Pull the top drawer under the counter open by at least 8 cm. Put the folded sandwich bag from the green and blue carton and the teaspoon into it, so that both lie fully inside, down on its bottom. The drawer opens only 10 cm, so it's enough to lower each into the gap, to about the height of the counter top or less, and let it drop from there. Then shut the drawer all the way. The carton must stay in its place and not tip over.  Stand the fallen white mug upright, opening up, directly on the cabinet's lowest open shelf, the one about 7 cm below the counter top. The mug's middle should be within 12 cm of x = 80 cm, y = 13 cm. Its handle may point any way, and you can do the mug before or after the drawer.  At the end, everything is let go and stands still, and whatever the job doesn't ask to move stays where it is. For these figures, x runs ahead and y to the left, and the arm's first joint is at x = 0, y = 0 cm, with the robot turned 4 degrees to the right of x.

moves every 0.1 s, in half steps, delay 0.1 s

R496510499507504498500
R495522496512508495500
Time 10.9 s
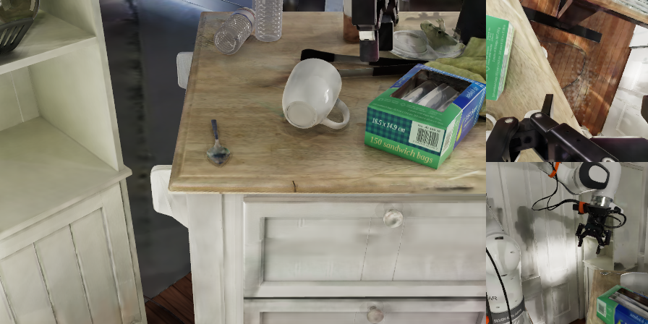C534 R542572416509596474457480412088e605479339

R487542494525518492495
R486558492535524487495
R486566490541528487491
R489568487544530485500
R494566490546530486494
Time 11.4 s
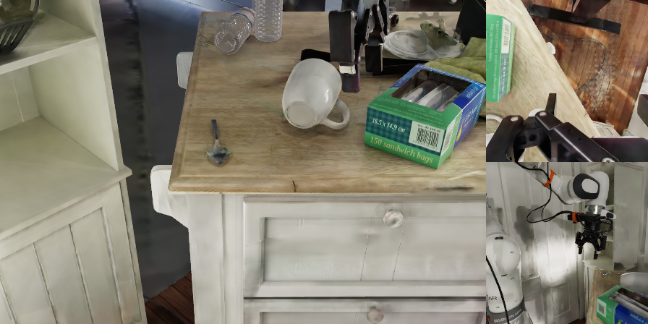C534 R537582415513598487447496415080e604479337

R496566491547532486500
R500566494547532488494
R504566495547532488500
R509564496545532488493
R513564497545532488500
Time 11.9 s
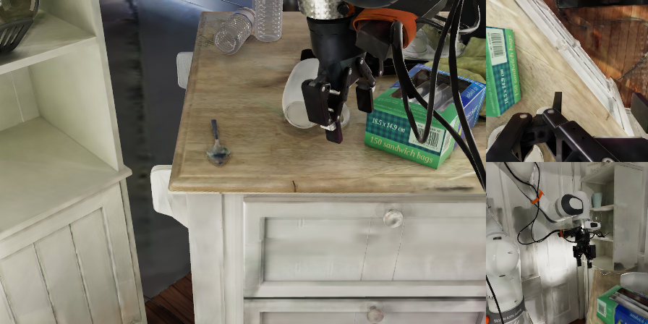C534 R535594412522597508435521427071e602479333

R517566499546532486495
R519570499544530485500
R521572500543530487500
R523574500543530487500
R527574499541530489495
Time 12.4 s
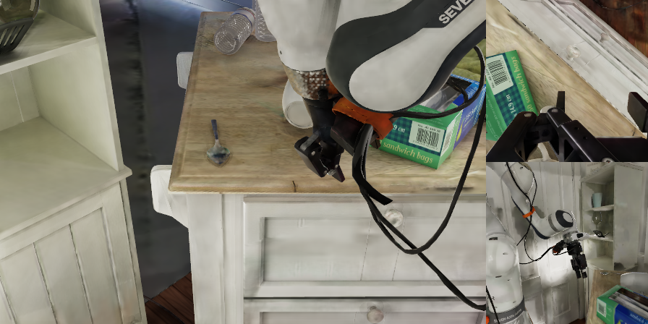C534 R538607409536588532426548453066e593479332

R530574498541530489495
R528572497538530490494
R524564496534526491500
R521554498527524491500
R510534501519518493500
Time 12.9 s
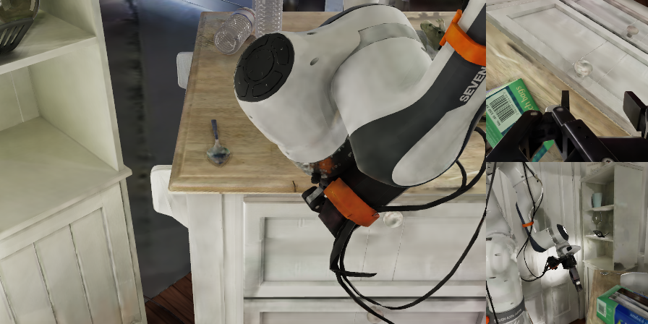C534 R545620408549575546424562479058e579478340

R503526505514516494500
R502520509514514496500
R504520509514512496500
R504520507514510496500
R505518505512510495500
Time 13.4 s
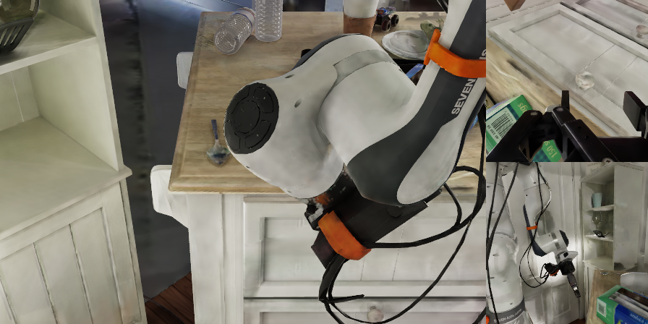C534 R547625407554569548425565490058e572479350

R505518505512510495500
R503516505512510495500
R500512506510508494500
R498508508507506496500
R495504509505504497500
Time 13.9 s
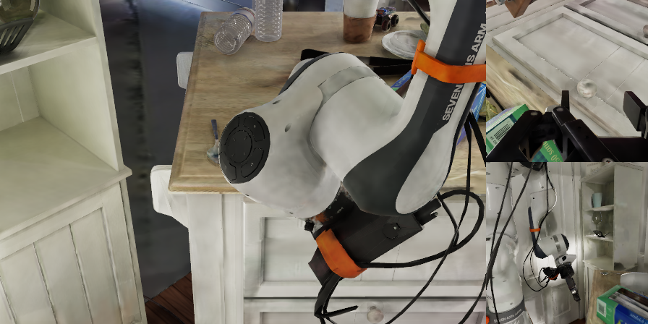C534 R549628406558565549426567498058e568480358

R495500509
R495496509
R497496512
R498496508
R498500506
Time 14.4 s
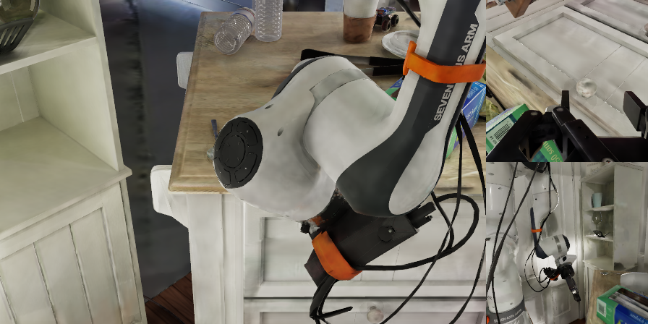C534 R548628407559564549427568500058e566481360

hold
hold
hold
hold
hold
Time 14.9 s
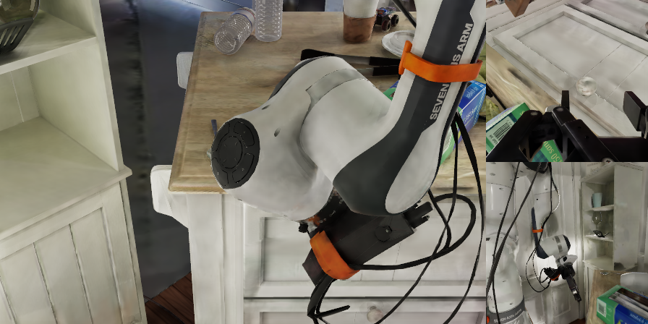C534 R548628407560563549427568500058e566481362

hold
R507506510
R515514519
R529528537
R540544549
R546554550498502501494
R546560544495504503494
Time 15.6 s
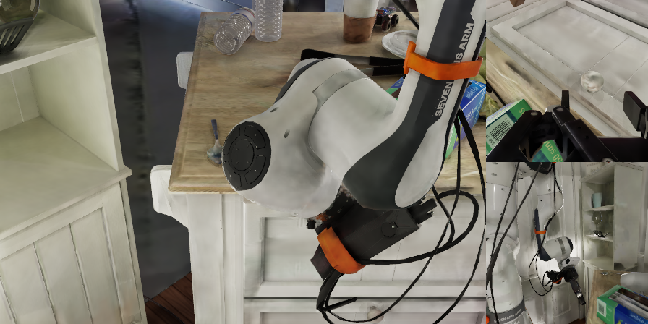C534 R552630414559561552428569501057e565483366

R535558531495504503492
R528550520495502505500
R515538515495500503495
R510528507495502505500
R504520501495502505500
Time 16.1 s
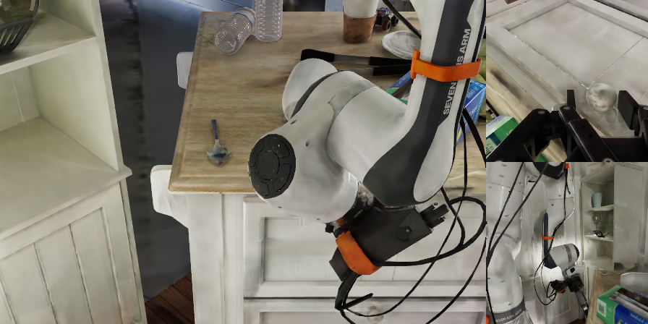C534 R559638420560561551428570501048e563486377

R501514498
R499510498497500503460
R499508496497500503460
R499508496497500503460
R499508496497500503466
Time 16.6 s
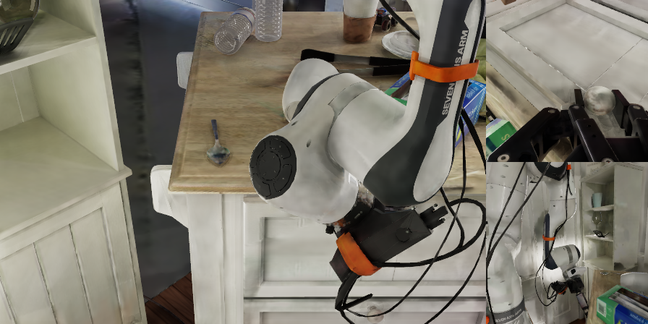C534 R559639421560562550428569501032e563487378

R501506496497500503469
R501506496497500503469
R501506496497500503469
R501506496
R501506496
R501506496
R501506496
R501506488
R502506480
R501506459
R501506436
R500506413
R499506392
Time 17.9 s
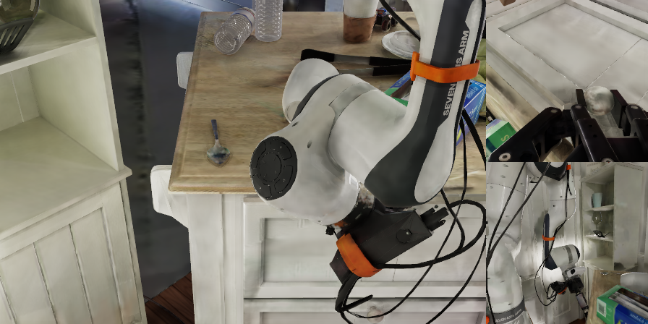C534 R559639419560562551428569501031e563487378

R500506382
R499506385
R501506407
R499506421
R501506432
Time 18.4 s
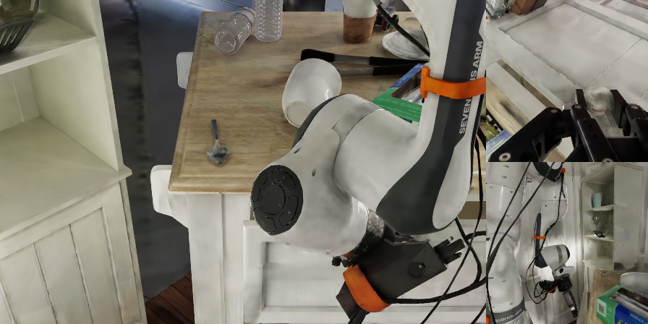C534 R559639406560562551428569501031e561486373

R501506436
R500506440
R501506444
R500506448
R500506450
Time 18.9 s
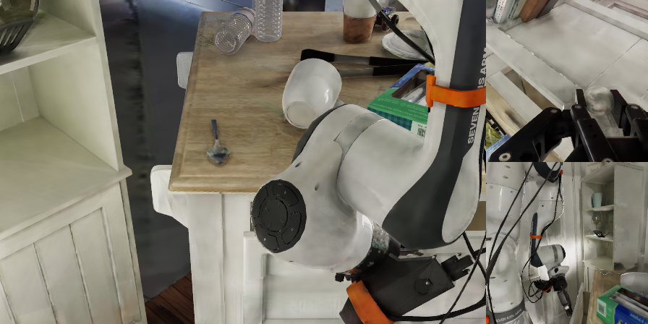C534 R559639399560562551427569501031e560486370

R500504450
R500504448
R500504454
R500504463
R500504469
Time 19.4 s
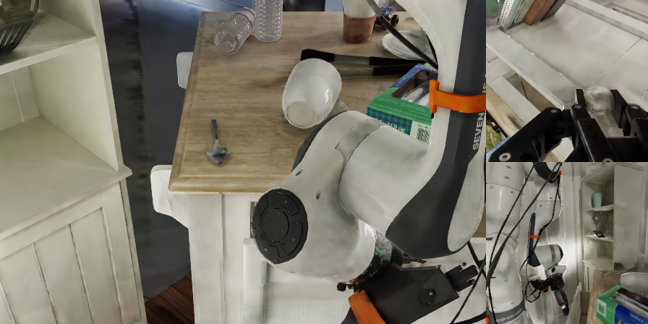C534 R559639396560562551427569501031e559485369

R500504469
R500504469
R500504469
R500504469
R500504469
R500504469
R500504469498502501515
R500504469498502501515
R500504469498502501515
R503502474498500501508
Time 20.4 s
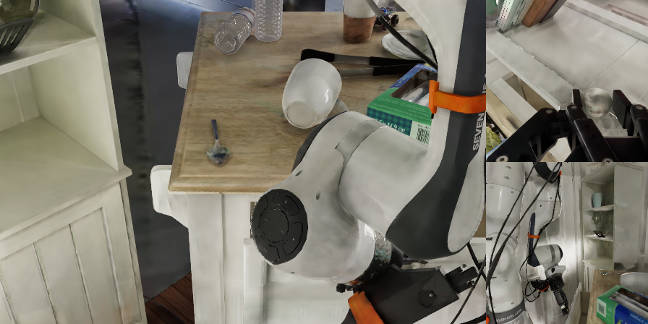C534 R558640395559563550427568501037e559485369

R504498485
R508496494
R506494502
R503494505
R500494506
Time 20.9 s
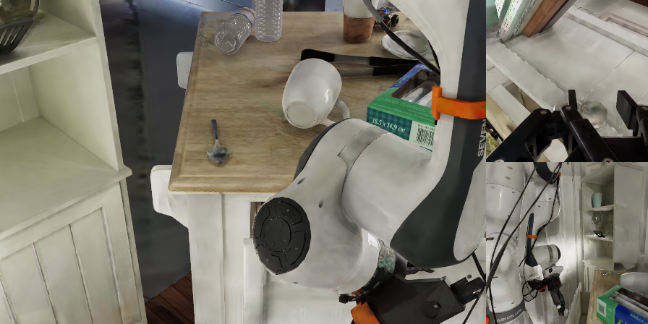C534 R559641391559564549427568500046e558486368

R500496506
R501496504
R485488496
R470480487
R443462480499498498506
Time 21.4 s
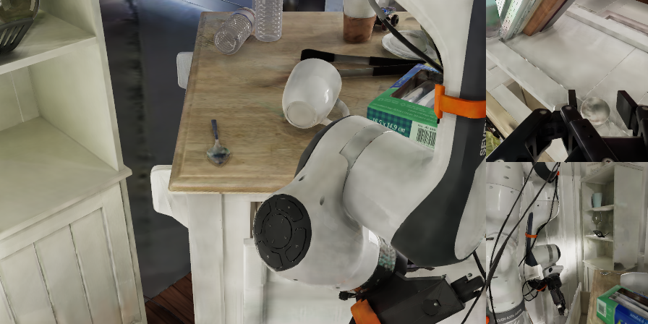C534 R558640391559564549426568501046e560485366

R421444480499496498506
R422422505498506508500
R433406531495516517500
R452390561493522525500
R463384581491526533500
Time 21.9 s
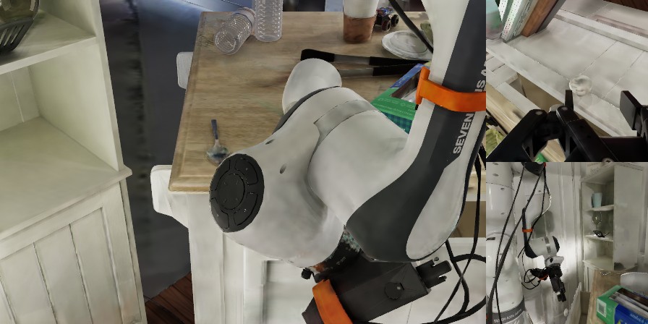C534 R547630388559568543423563506052e567481353

R474380592492528537500
R482382593491528539500
R492390589490528537500
R495396586490528537500
R500406587488530536500
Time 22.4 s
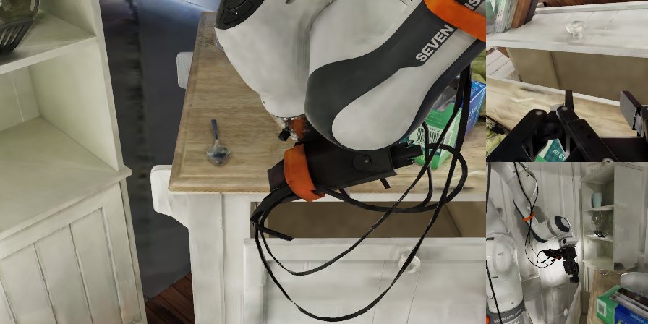C534 R540609403547584528412542521052e587479332

R506414591486530535500
R520432591485528531500
R531446590487526525500
R531466573487518517500
R540478573487516515491
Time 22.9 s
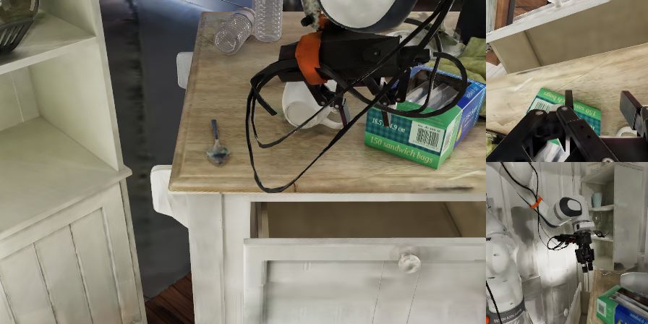C534 R542594418530594517410522537052e595480326

R545484575487516515491
R549488576490516514494
R556494580488514513496
R560500583488514513500
R563504586487514515500
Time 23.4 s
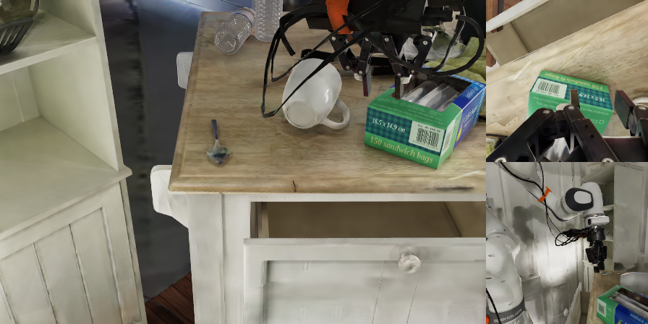C534 R549589429520597512412513545042e595480327

R549508568489510509500
R551510568487510509495
R555510571487512509495
R559510579487512511500
R553512569489510509500
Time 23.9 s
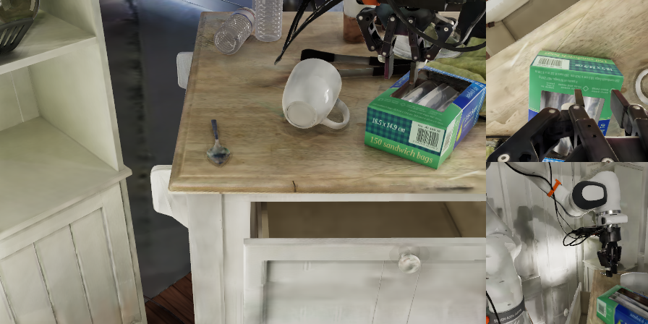C534 R559588441510599507415504553034e595478333

R551514564490508507495
R544514556490508506495
R541512553489506503500
R538512548489506503500
R536514543489504501500
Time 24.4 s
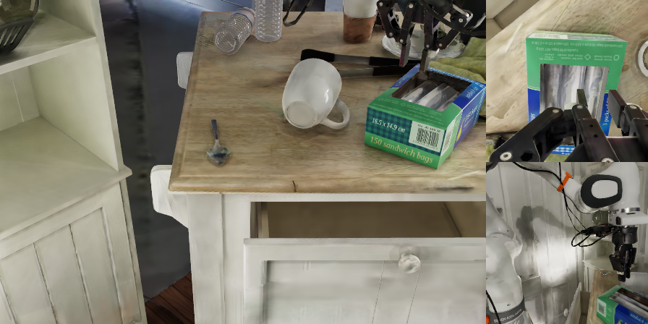C534 R565587449503600505419500558029e594478339

R533516536489502501500
R533516532490502499500
R531516530492502500500
R532514528492502500500
R532514528492502500500
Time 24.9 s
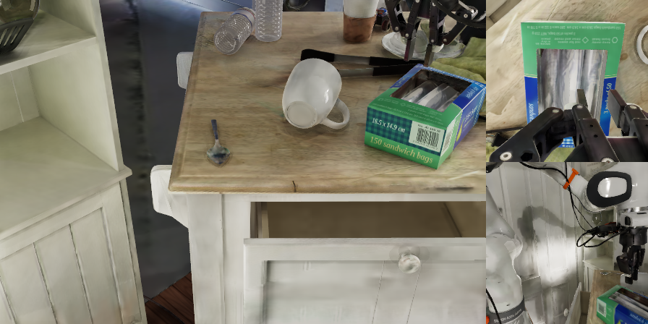C534 R568587454500600504421498561029e593477343

R528514525492500500500
R525516522492500498500
R522516517490500497500
R519516514491500495500
R519516514491498495500
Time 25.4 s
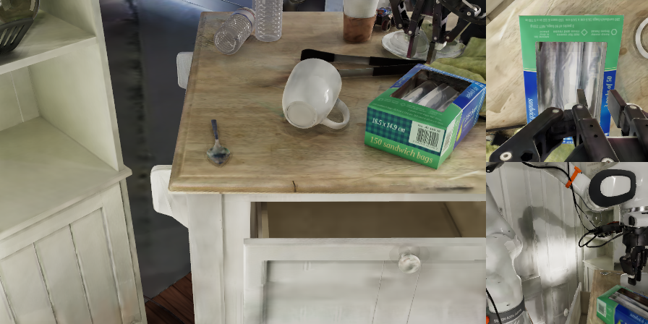C534 R569587456498600504421496562029e593477344

R520516512491498495500
R518514509493498496500
R513510504492500498500
R508506500
R502500499
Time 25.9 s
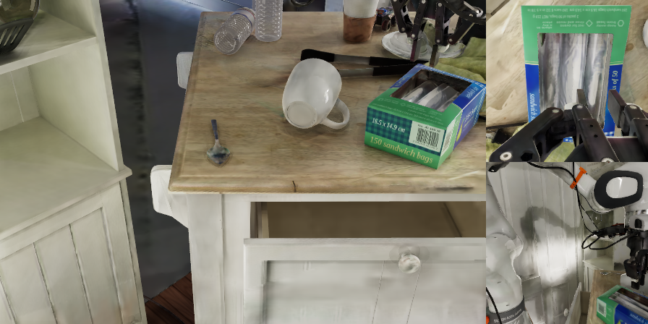C534 R572589458500600500421500561029e591477348

R499496498
R497496497
R497496495
R497498495
R499498496
R499498496
R499498496
R499498496
R499498496
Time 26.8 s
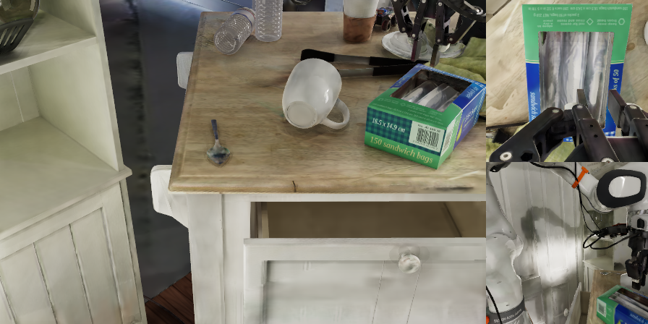C534 R572589458500600499421500562029e591477349

R499500496
R499502496
R499504496
R499504496
hold
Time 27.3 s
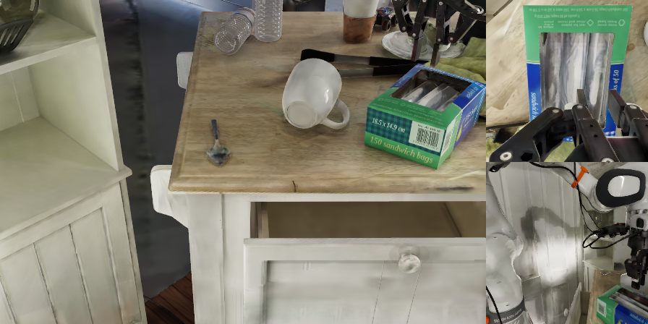C534 R572589458500600499421500562029e591477349

hold
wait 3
R502514501
R506526500
R511548497
R515562498
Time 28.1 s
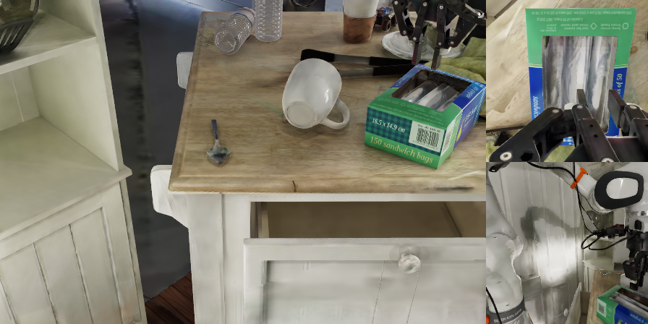C534 R572591456500600499421500561029e591477349

R516560500502498499500
R513558504
R510550509
R509544511
R509538513
